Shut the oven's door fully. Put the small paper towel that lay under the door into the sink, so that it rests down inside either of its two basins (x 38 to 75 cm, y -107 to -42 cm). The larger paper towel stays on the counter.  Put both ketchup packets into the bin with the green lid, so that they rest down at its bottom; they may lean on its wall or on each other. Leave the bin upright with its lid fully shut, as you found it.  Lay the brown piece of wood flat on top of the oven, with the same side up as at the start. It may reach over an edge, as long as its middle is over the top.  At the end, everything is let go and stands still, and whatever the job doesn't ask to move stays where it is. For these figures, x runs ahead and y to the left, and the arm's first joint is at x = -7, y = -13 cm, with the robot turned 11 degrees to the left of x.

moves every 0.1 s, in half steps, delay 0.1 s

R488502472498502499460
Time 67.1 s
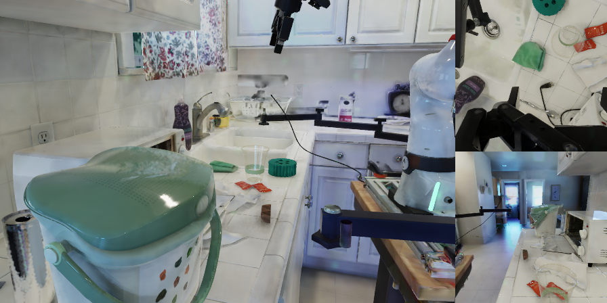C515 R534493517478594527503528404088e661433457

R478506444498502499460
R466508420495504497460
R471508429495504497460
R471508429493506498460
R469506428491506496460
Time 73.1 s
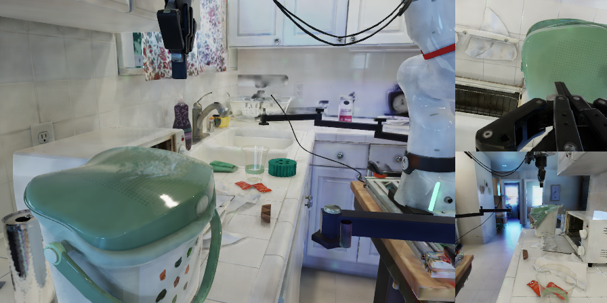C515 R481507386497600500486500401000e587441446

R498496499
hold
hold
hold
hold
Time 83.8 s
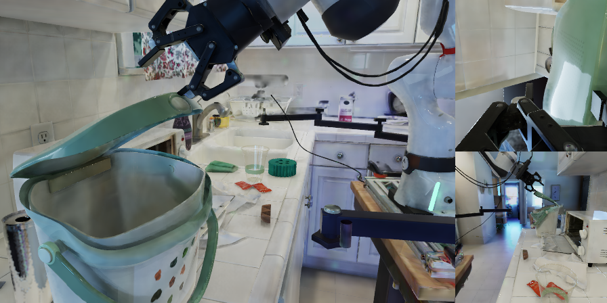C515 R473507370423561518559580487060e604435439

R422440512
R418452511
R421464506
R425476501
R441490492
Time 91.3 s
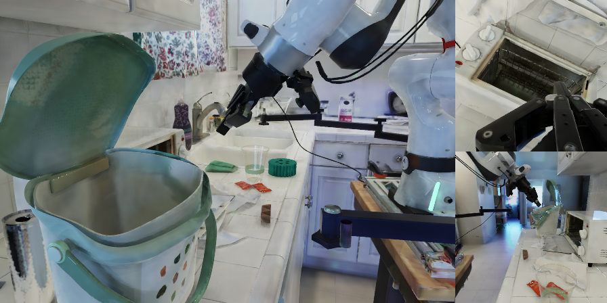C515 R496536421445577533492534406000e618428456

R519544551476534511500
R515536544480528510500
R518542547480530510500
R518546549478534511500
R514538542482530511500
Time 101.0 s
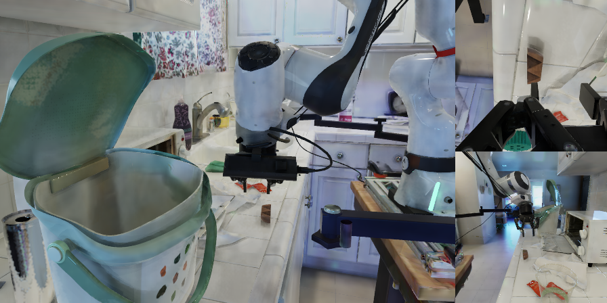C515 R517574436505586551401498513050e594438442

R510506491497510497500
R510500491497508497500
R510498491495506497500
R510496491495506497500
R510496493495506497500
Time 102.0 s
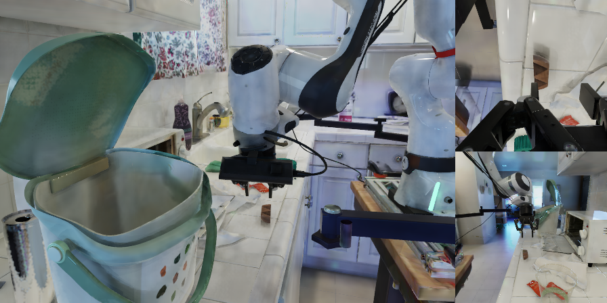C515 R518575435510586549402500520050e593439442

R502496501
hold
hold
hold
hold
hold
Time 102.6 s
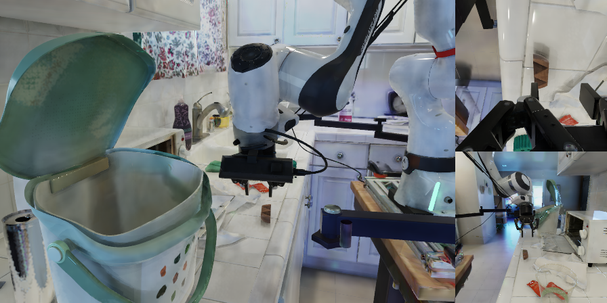C515 R518574435510587549402500519050e593439442

hold
hold
R496504509504484501460
R490506515509468502460
R481508522511454503460
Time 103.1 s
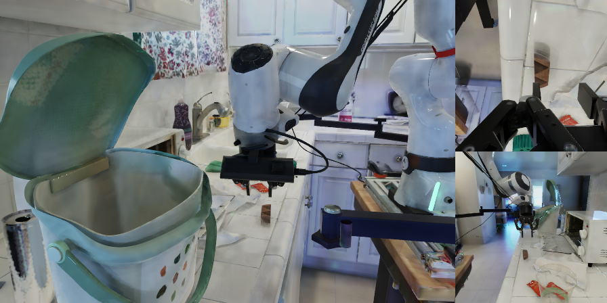C515 R518575436509586550401501516041e593438442

R478510523512448505464
R477512521510446505474
R476512519510444505484
R475510520510444505494
R475510520510444505500
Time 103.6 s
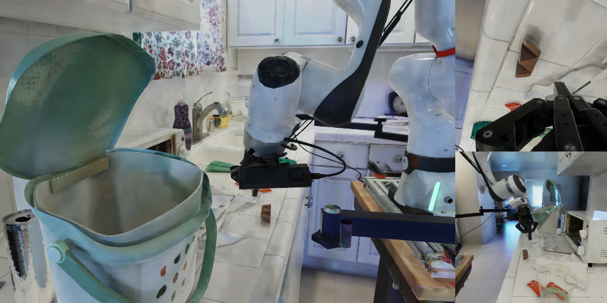C515 R515576440492582557401501486000e594438443

R473516520510444505500
R473522520510444505500
R475536515507454504500
R478544511503466503500
R478548502501476504500
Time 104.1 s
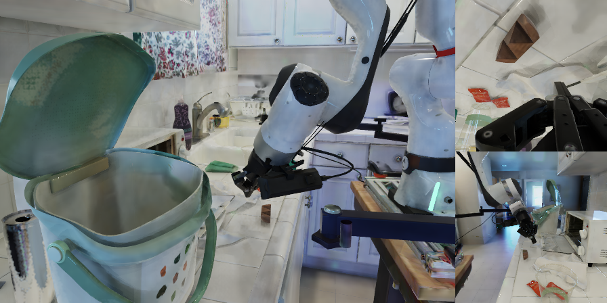C515 R511579446473577558410501456000e594437443

R480544497499484504500
R482544495499490502500
R481542493499494502500
R479538492497496505500
R474536491497496505500
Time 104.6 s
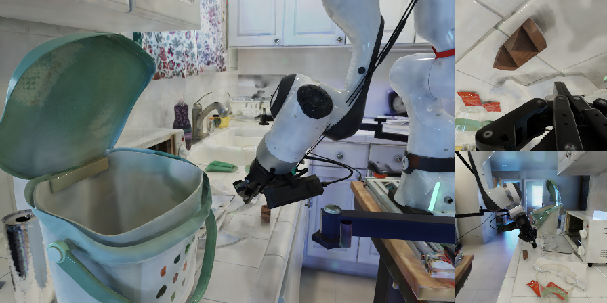C515 R510584447470577556414503450000e591439442

R472536491497496505500
R472536491497496505500
R473536493497496505500
R475532493497496505500
R477526492497496505500
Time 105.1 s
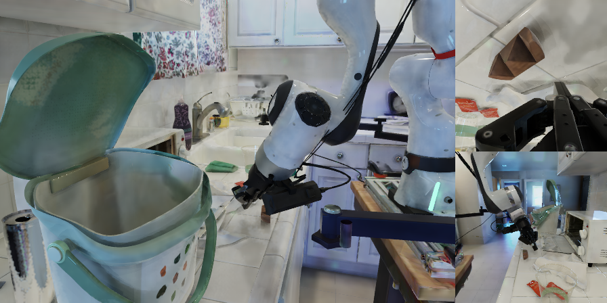C515 R509588447469577556414503449000e589441441

R479520492497496505500
R479518492497498505500
R479516492497498505500
R483514492
R488512495
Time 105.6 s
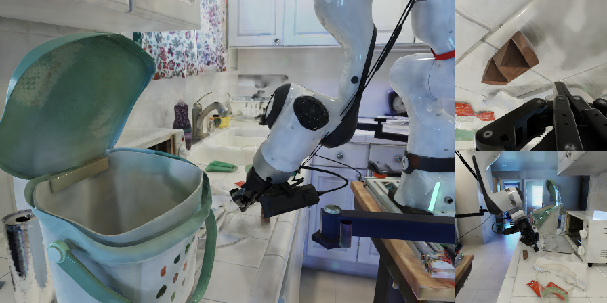C515 R508589447468577555414501449000e587442440

R494508495
R499502496
hold
R502496499
R501496502
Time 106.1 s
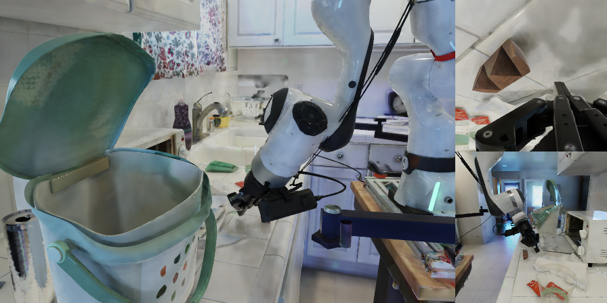C515 R506591446467577555414500448000e586444439

R502496501
R502496501
R502496501
R502496501
R502496501
R502496501
R502496501
R502496501
R502496501
R502498501
R505498503
R505500503
R505500503
R503500503
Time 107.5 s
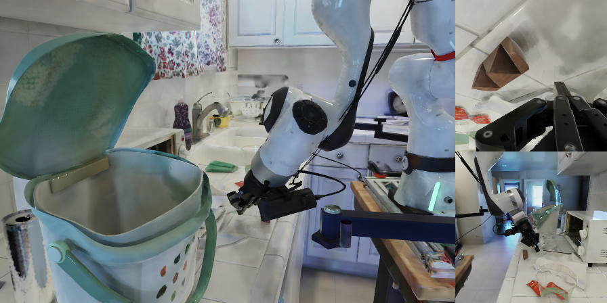C515 R506591446467577555414500448000e586444439

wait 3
R492500502
R483502505
R475502507
R467502508
R462504507
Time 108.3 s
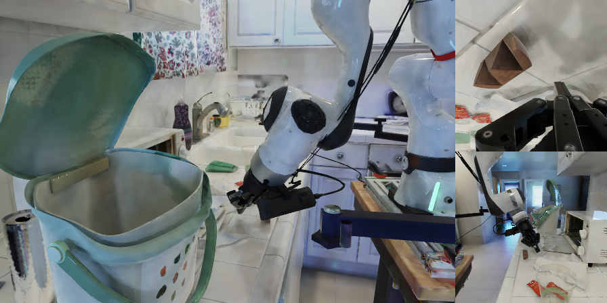C515 R506590447467577555414500449000e586443440

R460508505
R463496502
R466486499
R466466497
R465446500
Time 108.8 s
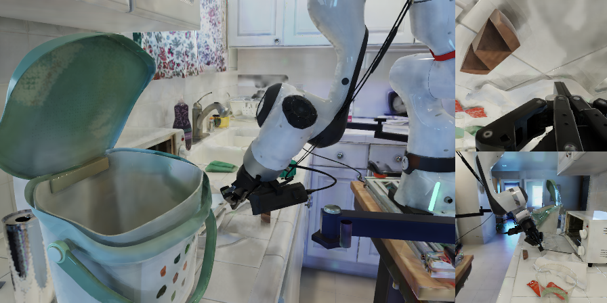C515 R502588449467577555414500449000e586443441

R459422503
R457406508
R449398513
R444394516
R435400519
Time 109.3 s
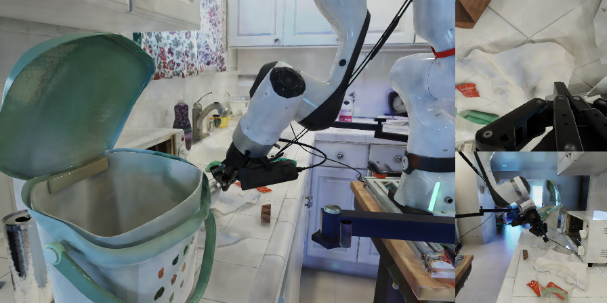C515 R495575450467577554415499448000e591439445

R429408521
R419422523
R414430525
R436458516
R460482507
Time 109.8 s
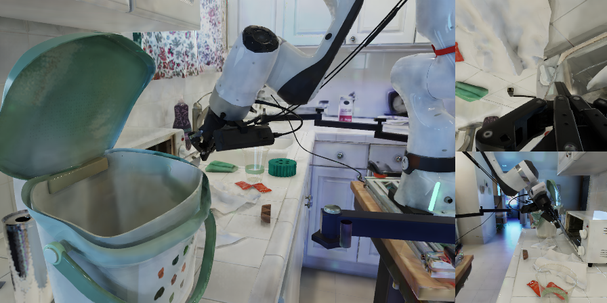C515 R482557455466577554415498448000e595436449

R480502497
R491512492
R491514492
R491512490
R491508490
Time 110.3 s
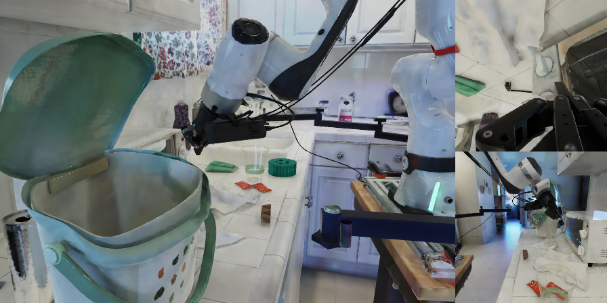C515 R480555457467577554414499448000e594436449

R494504493
R497500497
hold
R502496501
R503496503
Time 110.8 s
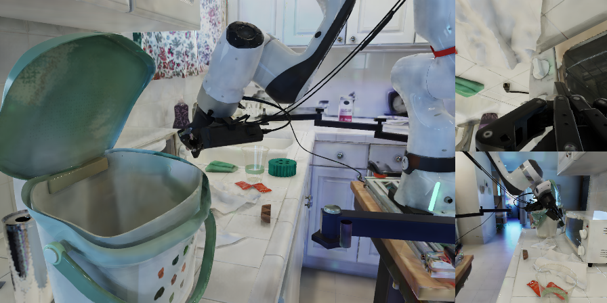C515 R478556455467577555414501448000e592438448

R503496503
R503496503
R503496503
R503496503
R503496503
R503496503
R505498503
R504498501
R504500501
R504502501
R504502501
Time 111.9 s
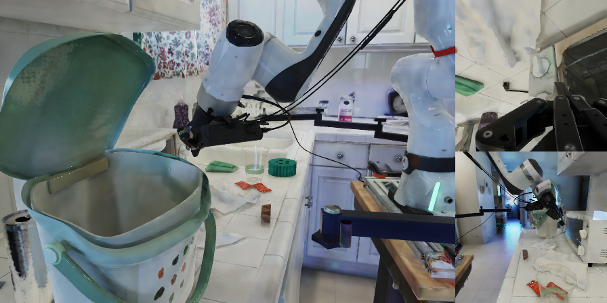C515 R478556455467577555414500448000e592437448

R504502501
hold
hold
hold
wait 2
R524516491494510500540
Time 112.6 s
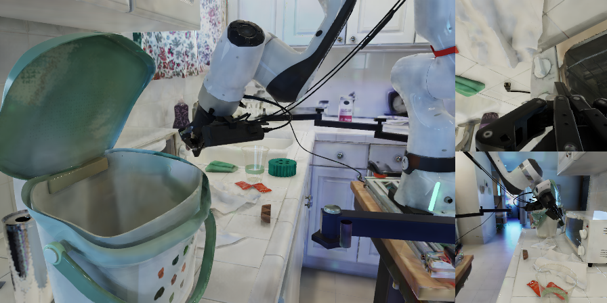C515 R479556456467577555414501449000e593437448

R550532486487520498540
R561536480483526499540
R574540474481530499537
R581540472481534499527
R578534473483532499518
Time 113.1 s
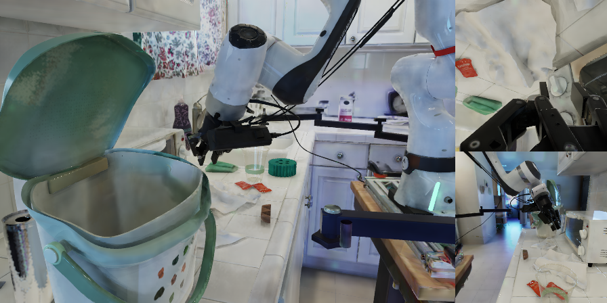C515 R488562454476582552409499459037e594437449

R580534475483534499508
R585532476483538499500
R581528477485536500500
R585528476487538499500
R585526476487538499500
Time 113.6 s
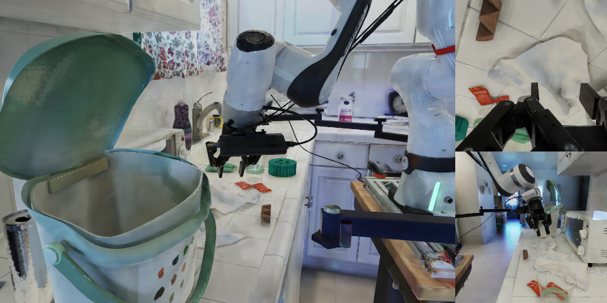C515 R502569450488588546402498479050e596435449

R581524477489536499500
R558514483492526500500
R548510486494524500500
R542508488496522499500
R540508486496522499500
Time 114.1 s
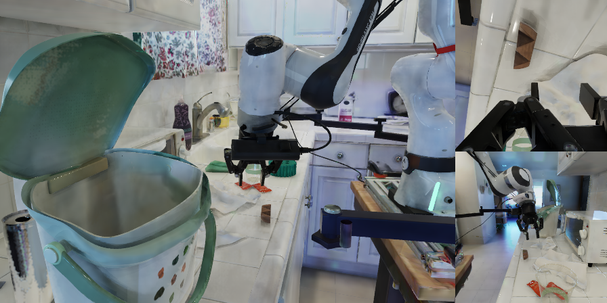C515 R514573447498591541400499496050e599434450

R536508488498518501500
R530506489498516501500
R526504490498514501500
R524504489498514501500
R522502489498514501500
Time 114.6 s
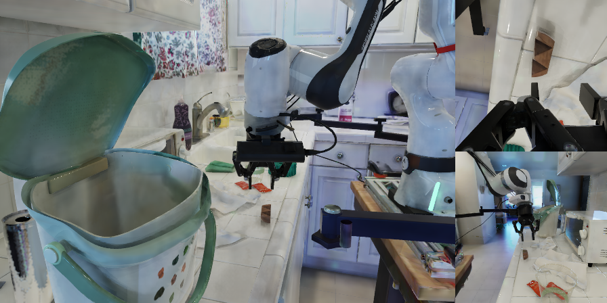C515 R520575446502592538400501505050e600433450

R522504489501514502500
R518502489501512502500
R512500490501508502500
R508498491501506502500
R504498493
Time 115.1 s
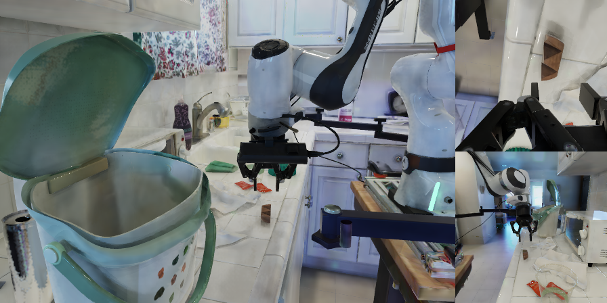C515 R523576445504593537400501509050e601433450

R502498493
R502498493
R502498493
R501498496
hold
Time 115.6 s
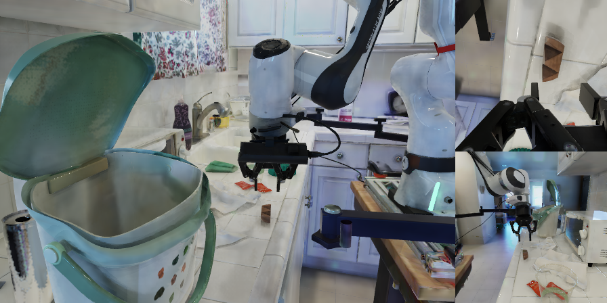C515 R523576444504593537401500511050e601433450

hold
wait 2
R498528507500502500500
R498556513500504500500
R497580518500506500500
R491598519500506500500
